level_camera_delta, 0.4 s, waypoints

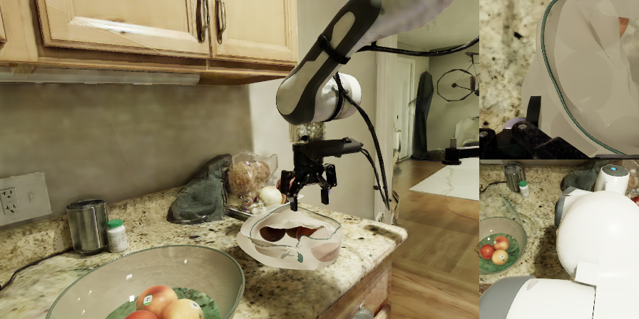R 163 253 694, 1 100 -1, -93 1 -36, 88. Camera 366, -1 17 99, 100 6 0

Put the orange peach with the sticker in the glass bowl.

R499588511501503501500
